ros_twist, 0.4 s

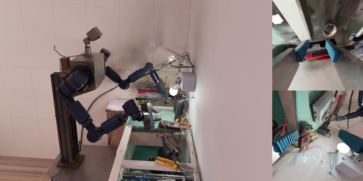R 490 -227 122, 28 87 -39, -20 46 87, 92. L 588 260 66, 51 -5 -86, 11 99 1, 40. Camera 526 -1714 845, -10 93 -34, 99 10 0

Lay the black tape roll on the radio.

right_twist: {linear: {x: 0.000, y: 0.000, z: 0.000}, angular: {x: 0.00, y: 0.00, z: 0.00}}
right_gripper: {position: 0.092}
left_twist: {linear: {x: -0.006, y: 0.067, z: -0.029}, angular: {x: 0.07, y: 0.01, z: 0.08}}
left_gripper: {position: 0.040}
